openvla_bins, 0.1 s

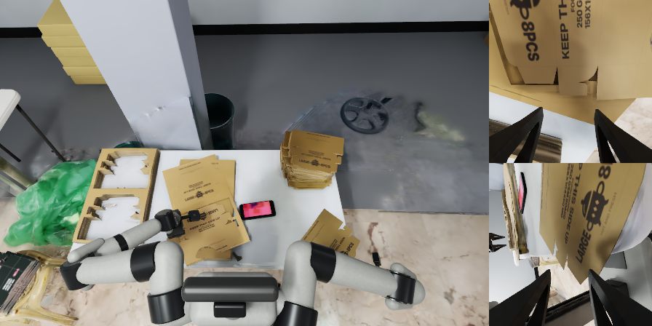R 424 444 1158, -71 -13 69, 50 60 63, 39. L -285 284 1196, 0 52 85, 32 81 -49, 55. Camera 1260, -1 -53 -85

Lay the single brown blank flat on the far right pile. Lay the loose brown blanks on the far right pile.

130 129 128 128 128 132 112 128 128 130 129 127 125 158
